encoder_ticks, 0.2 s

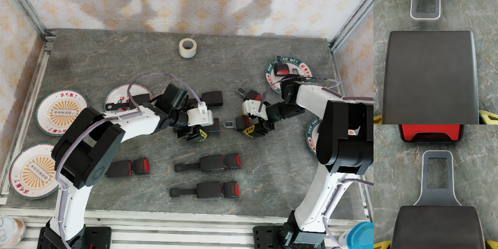R joints -5 122 75 -49 -44 -100, 360 -214 22, -2 71 -71, 100 3 1, 53. L joints -32 127 76 -3 36 41, 350 -68 14, 4 -75 -66, -100 -5 0, 49. Camera 3 8 839, 40 -2 -92, -1 -100 2
1995,3432,2904,1485,1545,914,53,1679,3493,2912,2015,2455,2509,49

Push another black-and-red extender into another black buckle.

1997,3431,2910,1464,1549,904,12,1679,3493,2912,2018,2455,2509,5
